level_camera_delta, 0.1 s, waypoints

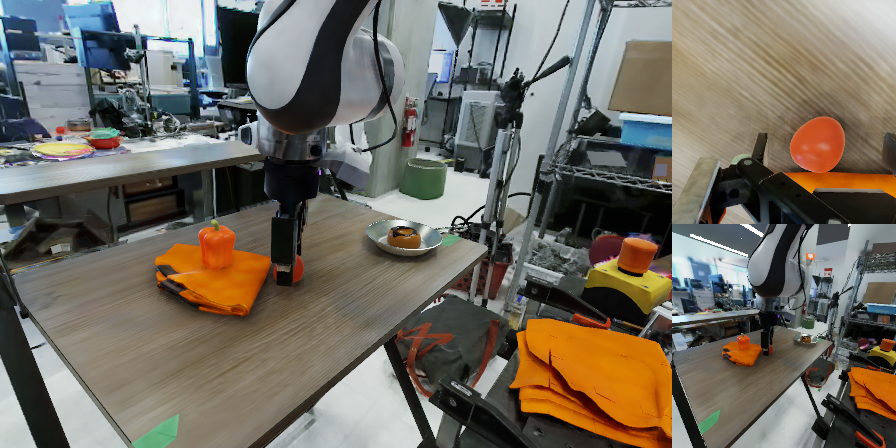R -51 281 511, 0 100 0, -4 0 -100, 87. Camera 300, 2 37 93, 100 -6 0

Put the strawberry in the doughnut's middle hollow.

R503499500500500499501
